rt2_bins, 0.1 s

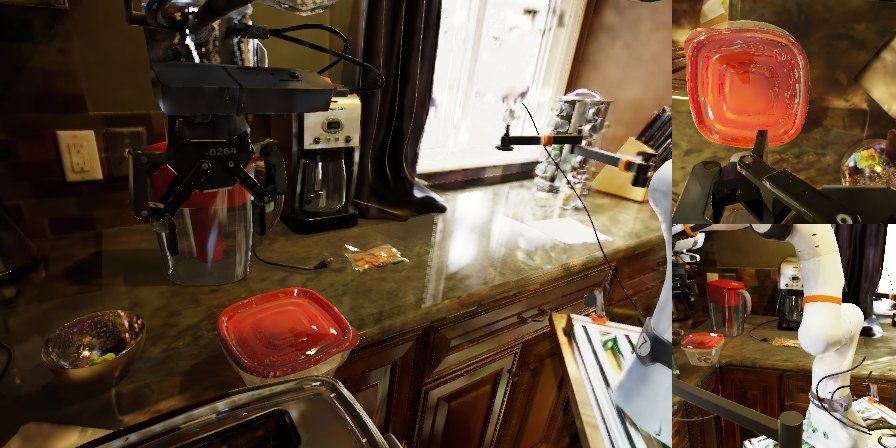R 580 287 230, 0 0 -100, 58 82 0, 89. Camera 345 594 409, 30 -88 -38, -94 -34 4

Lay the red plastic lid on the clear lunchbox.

0 128 128 128 128 128 128 0
